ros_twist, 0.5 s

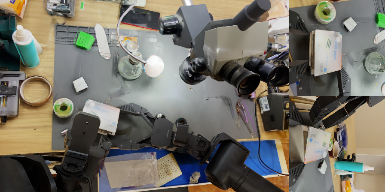R 273 109 20, 31 91 -28, 95 -32 0, 76. L 232 175 44, 43 -15 -89, -32 -95 1, 57. Camera 155 207 719, 26 -27 -93, -7 -96 26

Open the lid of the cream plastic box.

right_twist: {linear: {x: 0.000, y: 0.000, z: 0.000}, angular: {x: 0.00, y: 0.00, z: 0.00}}
right_gripper: {position: 0.064}
left_twist: {linear: {x: 0.000, y: 0.000, z: -0.001}, angular: {x: 0.00, y: 0.00, z: 0.00}}
left_gripper: {position: 0.056}
